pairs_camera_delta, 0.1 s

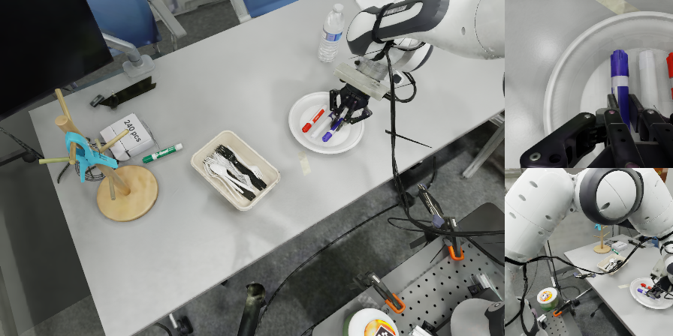R 247 -125 945, -34 73 59, -75 -59 29, 17. Camera 827, 0 -45 -89

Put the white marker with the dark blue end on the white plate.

position x=+5 y=+2 z=+10 rotation rx=+0.6 ry=+0.4 rz=-1.3 grip=-17
